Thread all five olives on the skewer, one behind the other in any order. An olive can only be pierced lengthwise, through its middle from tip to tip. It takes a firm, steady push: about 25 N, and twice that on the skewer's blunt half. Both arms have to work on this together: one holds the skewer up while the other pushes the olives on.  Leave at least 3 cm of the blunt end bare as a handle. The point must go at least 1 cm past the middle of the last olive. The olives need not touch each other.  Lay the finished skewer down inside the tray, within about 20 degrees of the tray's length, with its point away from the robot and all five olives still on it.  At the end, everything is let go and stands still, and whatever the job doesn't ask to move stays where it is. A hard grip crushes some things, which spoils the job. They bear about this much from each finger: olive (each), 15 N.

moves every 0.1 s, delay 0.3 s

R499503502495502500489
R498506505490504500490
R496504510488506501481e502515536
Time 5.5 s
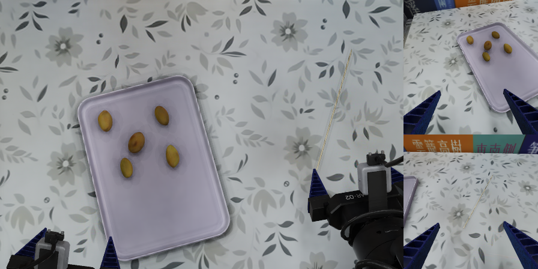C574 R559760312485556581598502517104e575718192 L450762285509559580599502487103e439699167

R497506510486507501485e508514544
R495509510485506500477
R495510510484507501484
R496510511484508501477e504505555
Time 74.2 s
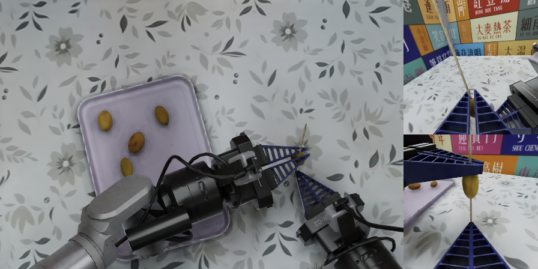C574 R541778313449518584585499552002e591717205 L543757317593505536535510407009e437720250

L488535494496498508500
L488535494497498508500
L488535494497498508500
L488536494497498508500
L488536494496498508500
L487536494496498508500
L487536494496498508500
L488536494496498508500
L488536494496498508500
L487536494496498508500
L487536494496498508500
L487536494497498508500
L487536494497498508500
L487536494496498508500
L487537494496498507500
L487537494496498507500
L487537494496498508500
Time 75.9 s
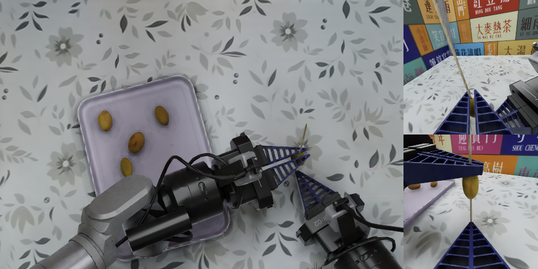C574 R541778313449518584585499552002e591717205 L543757317593505536535510407009e437720250

L487536494496498508500
L487536494496498508500
L487536494496498508500
L488536494496498508500
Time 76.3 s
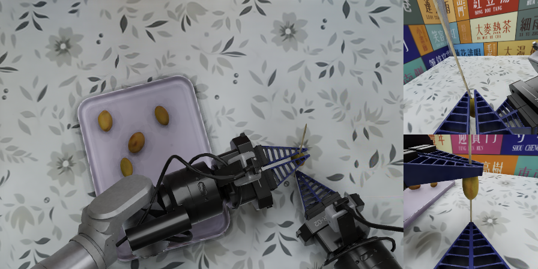C574 R541778313449518584585499552002e591717205 L543757317593504535535510407009e437720250

L488536494496498508500
L487536494496498508500
L487536494496498508500
L488536494496498508500
L488536494497498508500
L487536494497498508500
L487536494496498508500
L487536494496498508500
L487536494496498508500
L487536494496498508500
L487536494496498508500
L487536494496498508500
L487537494496498508500
L487537494496498508500
L487537494496498508500
L487537494496498508500
L487537494497498508500
L487537494497498508500
L487537494496498508500
L487537494496498508500
L487537494496498508500
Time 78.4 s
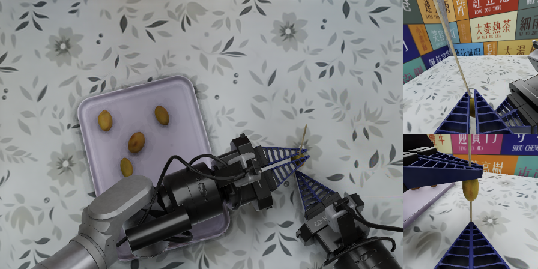C574 R541778313449518584585499552002e591717205 L543758316594504535535510407009e438720250

L487537494496498508500
L487536494496498508500
L487536494496498508500
L487536494496498508500
L487537494496498508500
L487537494496498508500
L487537494496498508500
L487537494496498508500
L487537494496498508500
L487537494497498508500
L487537494497498508500
L487537494496497508500e496500498
L487536494496497508500e495500498
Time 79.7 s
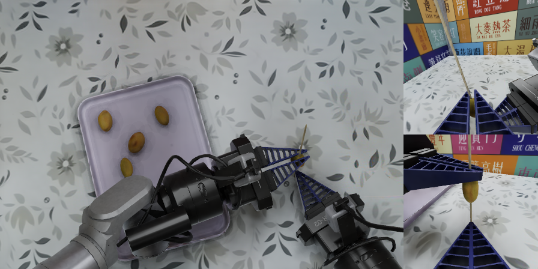C574 R541778313449518584585499552002e591717205 L543758316594504535535509407009e438720250

L487536494497499509500
L487536494497499509500
L487536494496498508500
L487536494496498508500
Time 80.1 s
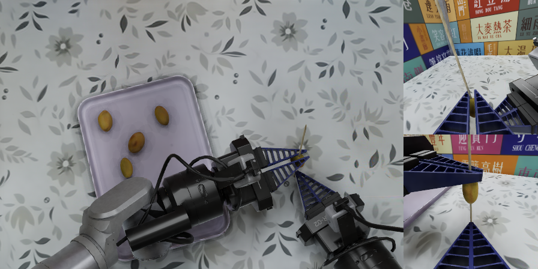C574 R541778313449518584585499552002e591717205 L543759316593504536535509407009e438720251

L487536494496498508500
L487536494496498508500
L487536494496498508500
L487536494496498508500
L487536494496498508500
L487536494496498508500
L487536494496498508500
L487536494496498508500
L487537494496498508500
L490528496497498507500
L492520498498498505500
L492521498498499505500
L491522498498499505500
